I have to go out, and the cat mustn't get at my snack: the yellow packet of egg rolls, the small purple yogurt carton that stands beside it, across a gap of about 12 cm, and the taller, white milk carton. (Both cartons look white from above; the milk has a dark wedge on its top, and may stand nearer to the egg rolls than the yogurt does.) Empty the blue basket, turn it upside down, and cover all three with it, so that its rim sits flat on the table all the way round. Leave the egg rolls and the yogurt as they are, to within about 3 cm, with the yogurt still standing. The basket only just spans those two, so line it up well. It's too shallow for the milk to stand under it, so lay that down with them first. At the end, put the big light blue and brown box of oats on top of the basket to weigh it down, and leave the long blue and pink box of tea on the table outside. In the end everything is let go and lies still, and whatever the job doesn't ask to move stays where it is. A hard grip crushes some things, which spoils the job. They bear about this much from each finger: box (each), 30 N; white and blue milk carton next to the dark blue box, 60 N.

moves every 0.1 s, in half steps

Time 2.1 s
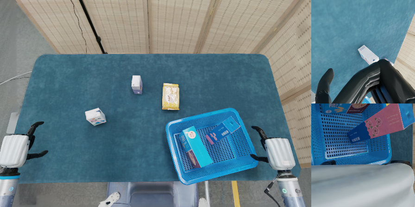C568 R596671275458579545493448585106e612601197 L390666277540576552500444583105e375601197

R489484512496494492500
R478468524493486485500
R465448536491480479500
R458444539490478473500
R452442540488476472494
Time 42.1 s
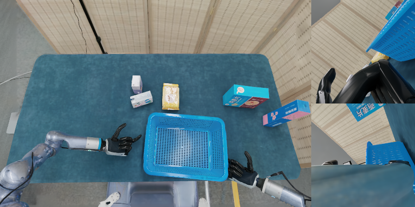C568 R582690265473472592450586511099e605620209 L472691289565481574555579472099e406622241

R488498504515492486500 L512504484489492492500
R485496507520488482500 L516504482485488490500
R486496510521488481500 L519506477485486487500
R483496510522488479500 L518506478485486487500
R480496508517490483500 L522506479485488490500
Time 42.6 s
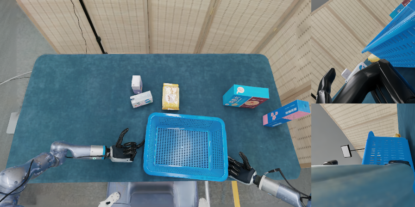C568 R578690266457462582463590522099e606617210 L477692284555485582565569469099e403624238

R479496509515494486500 L527504482489490492500
R479498509507498493500 L526502491495496497500
R480498508 L524500497
R481498506 L523498499
R481498506 L524498497
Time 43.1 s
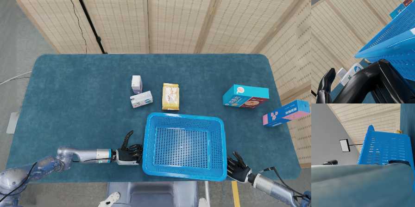C568 R573690267454461580467591525099e607612211 L482693282552487584567567469100e403624238

R488490504 L514492498
R489482502 L511482495500500497500
R489466502498496506500 L508468496496502495500
R488456504497496508500 L505458496495502494500
R485448504495494511500 L501448498491504491500
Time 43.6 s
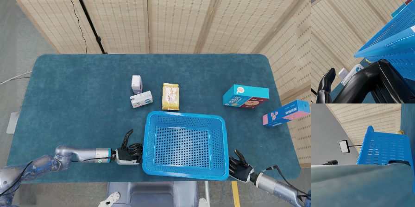C568 R573685268455463581466591522099e608606213 L482688282551490585568565467100e401620239

R485444504490494515500 L498446499485504490500
R483450503490494515500 L497452498485504490500
R484458501491494513500 L499462494487504491500
R486476500494496508500 L502478494495504494500
R488486499499496504500 L507486493
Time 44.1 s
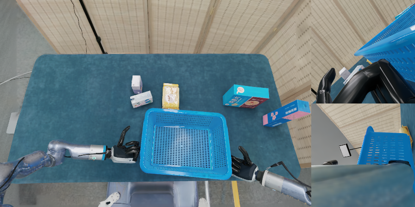C568 R572677269455467583460590514099e607600216 L480681283551495586571559461100e399615240

R487492498 L507492493
R488492499 L509492494
R488492499e503504492 L509492494
R488494499e503504492 L509492491
R490494497 L509492491
R490494497 L509494491
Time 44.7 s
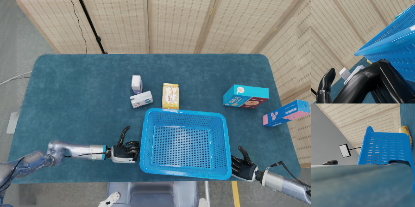C568 R572677269455467583460590514099e608600215 L480681283552495586571559461100e399615240

R490494497 L509494494
R490494497 L509494494
R490494497 L507494493
R488494499 L509494491
R488494499 L509494491
R488488499498498506500 L507488493495502497500
R487482501496498509500 L503484495492502494500
R486472502491496513500 L500476497489502492500
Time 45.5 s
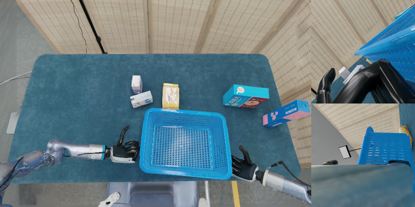C568 R572676269457469584457590511099e607599215 L479680283551498586572556459100e399614240

R483468503490494515500 L498472496485502490500
R482462504486494517500 L494466498481502489500
R482458504481494521500 L491466499478502487500
R481456506479494522500 L490464497476502485500
R478456507478494524500 L488464496472502485500
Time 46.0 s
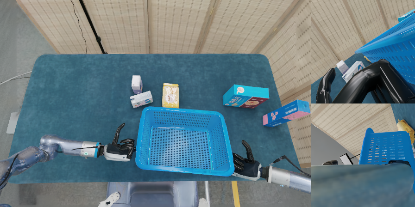C568 R570668271459478589445583495099e606597219 L475674284551511585576540450100e399612241

R478458507478494524500 L488464496472502485500
R478462507477496525500 L487466498472500485500
R477466505475496524500 L488470496472500485500
R477466505475498524500 L485470497472498485500
R477466505477498525500 L486472495472498485500
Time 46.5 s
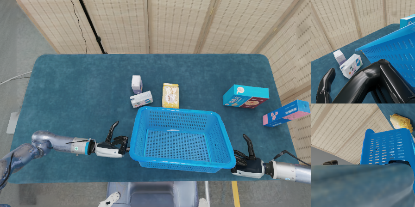C568 R568661273462493592431569477099e604597223 L470668284551527582581518444100e399612241

R475466507477500525500 L486474495472498485500
R475468507475500524500 L488474496472498485500
R477468508475502524500 L489476495470498486500
R475470507475502524500 L489476495470498486500
R474468506475502524500 L487474494472498485500
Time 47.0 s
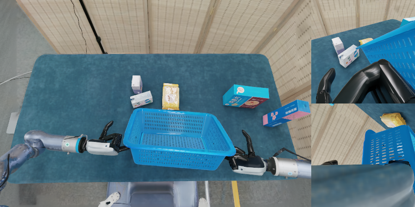C568 R565657275466508594421551467099e602599225 L466664284551542575583497445100e398613240

R474468506477502523500 L489474495472498485500
R475470507477504523500 L491476496470496486500
R474470509474504523500 L491476496470496486500
R473470508474504523500e502498497 L491474496472498485500
R473468508477504523500e503496495 L491474499472498485500
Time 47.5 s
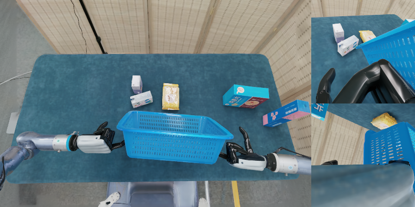C568 R561652277469528591412527462099e602598226 L461659284553557563584472454100e396613238

R474470509477504523500 L494476498472498485500
R474472509475504521500 L493478495470498486500
R472470512475504521500 L492480497470496486500
R472472512475504521500 L493480500470496486500
R473474510475504521500 L494480498470498486500
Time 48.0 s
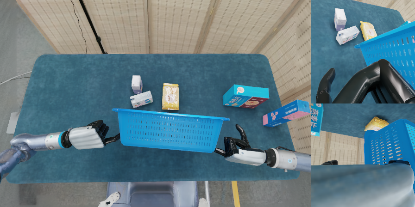C568 R558649280470546584407504464099e601596227 L457655285556567549583453469100e394613236

R473474510473504520500 L496482499470498486500
R472474512473504520500e501492498 L496482499470498486500
R472478515474504519500e502494497 L497484500469498488500
R474480513474504519500 L500486500469498488500
R474482513474504519500 L500488500469498488500e491502489
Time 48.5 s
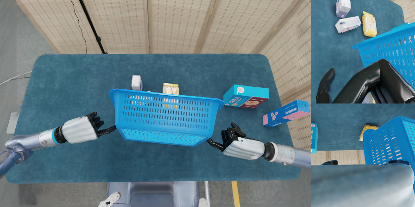C568 R554647282468563571405483472099e601594227 L454651287561572532578439488100e392612234

R473480518474504519500 L499488502469498488500e491502489
R473480518474506519500 L500490503469498488500
R474482519474506519500 L503492502469498488500
R476486517473506520500 L505492503469498488500
R473488518474506519500 L505492503469496488500
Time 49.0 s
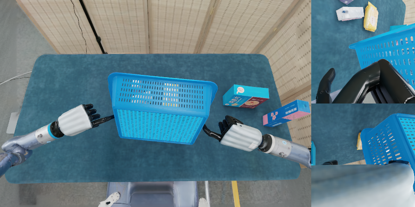C568 R551645287464573558407467484099e600593228 L452649290567572518572431508100e390611233

R473490518473506518500 L504494505468496490500
R473488518473504518500 L505496503468498490500
R474488519474506519500 L508496506468496490500
R476492520474508519500e499502502 L510494507468496490500
R474494519473508518500 L511496505470496491500
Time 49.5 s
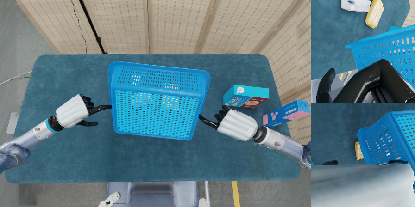C568 R548646292458582539412453505099e599592230 L450647294573568503563431536100e388606232

R476494520473508518500 L513496506470496491500
R476494520473508518500 L516496509470496491500
R475494521474508516500 L516496512470494491500
R475496521474510516500 L516496512470494491500
R475496521474510516500 L518496513470494491500
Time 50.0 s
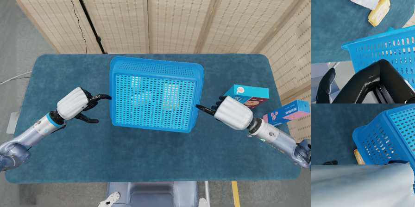C568 R546647298451584524420446528099e598591231 L450647300578562493553439559100e387600232

R475498521472510515500 L520496514470494494500
R475498521474510513500 L521498515470494494500
R475498521474510513500 L523496516472492495500e500474500
R475500521474512513500 L524498517472492495500e500472500
R474500523475512511500 L526494519472492495500
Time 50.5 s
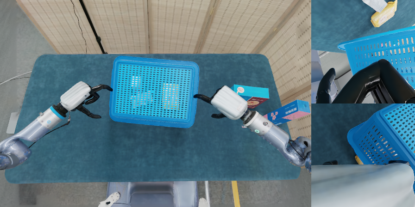C568 R544649305446583510431449551099e596587233 L450648307582556487542456579100e388593232

R475500524475512511500 L527496521473490496500
R476500527476512510500e493486503 L530494524473490496500
R474502526474514509500e492484504 L530496526472490498500
R475500529474514509500 L531496529474490499500
R474500530474514509500 L532496530474490499500
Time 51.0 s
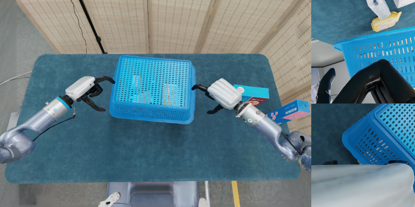C568 R542652312441581498444461573099e593583234 L452650315584552485530478593100e391585235

R474502533475514507500 L533498533473488500500
R474504533475514504500 L534498534474488501500
R474504533476514503500 L536500535476490503500
R475502529479512502500 L534500532479492502500
R473498520487506505500 L529498521487496501500e521494515
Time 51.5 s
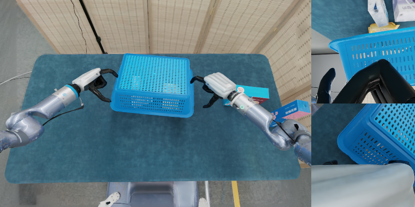C568 R541656320440579490456478587099e588578238 L455652324584552485517501599100e398579240

R476494517492502504500 L528498515492498501500e518498513
R475496514492502504500 L530498514491500499500
R476498513493502503500 L530496514493500500500
R475496511493502503500 L529500508496502502500
R476496510495502504500 L530498506496502499500
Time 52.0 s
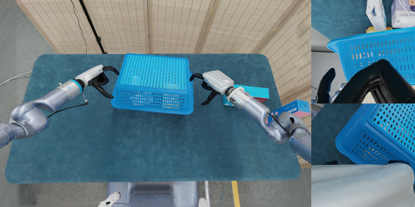C568 R541657323440579487461485591099e585577240 L456654328583553485512508599100e402578243

R475496511497500505500 L527500507495502497500
R476498510497500505500 L527502507496502499500
R475496507 L526500501
R476492503 L526494499
R476490503501496506500 L525492496501504496500
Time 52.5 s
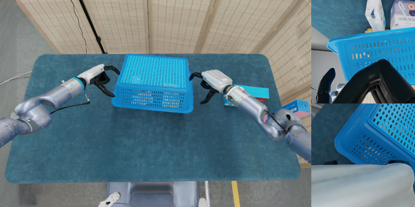C568 R541659325440579486463489592100e583578241 L457656330583554485510512599100e405578245

R477488501501496506500 L525490496501504496500
R477488501502496504500 L525490496501506496500
R478488499502496504500 L527488497502506494500
R478488499502496504500 L527488497503506495500
R478488499501496506500 L527488497502506494500
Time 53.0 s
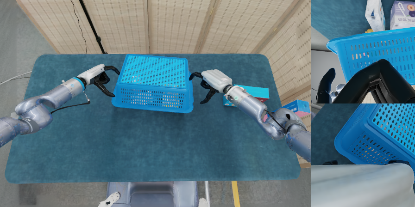C568 R541659325440578485463489592100e583578241 L456656330583553485509513599100e406578245

R478488499501496506500 L525488496502504494500
R477488501504496505500e504504498 L525490496502506497500
R477488501504496505500e507504497 L525488496500504493500
R476488500501496506500 L525490496502506497500
R477490498501496506500 L525488496503506495500
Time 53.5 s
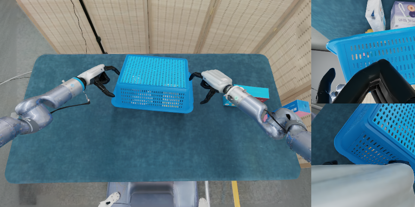C568 R541659325440578485463489592100e584578241 L456656330583554485510513599100e406578245

R477488501504496505500 L527488497502504494500
R477486501504496505500 L525488496502504494500
R477488498503498507500 L525488496502504494500
R477488498501498506500 L525490496502506494500
R477486501501498506500 L525488496501506496500
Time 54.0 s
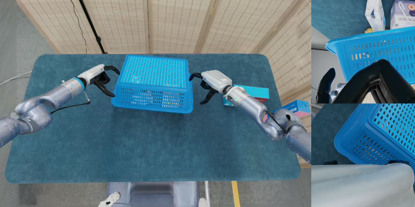C568 R541659325440579485464489593100e584578241 L457656330583553485510513599100e405578245

R477484501503496507500 L525490496502506497500
R477486501503496507500 L525488496502506497500
R477486501504496505500 L525488496502504494500
R477488501504496505500 L525488496502504494500
R476486500503496507500 L525488496502504494500
